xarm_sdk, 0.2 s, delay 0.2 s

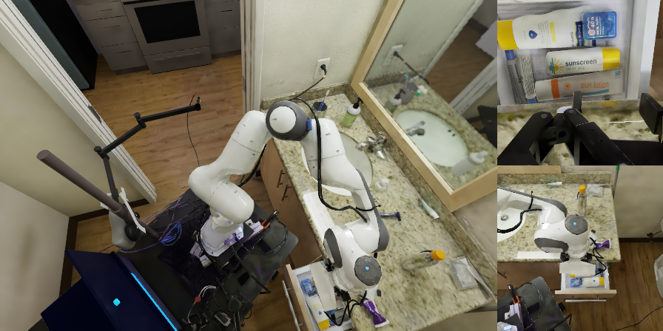R 465 92 23, 0 4 -100, -81 58 2, 60. Camera 296 -186 996, -35 39 -85, 74 67 0
arm.set_servo_cartesian([464.9, 92.5, 23.3, 178.6, 1.5, -125.7])
arm.set_gripper_position(581)

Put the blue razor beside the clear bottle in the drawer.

arm.set_servo_cartesian([505.2, 144.0, 61.3, 178.6, 0.2, -127.3])
arm.set_gripper_position(587)
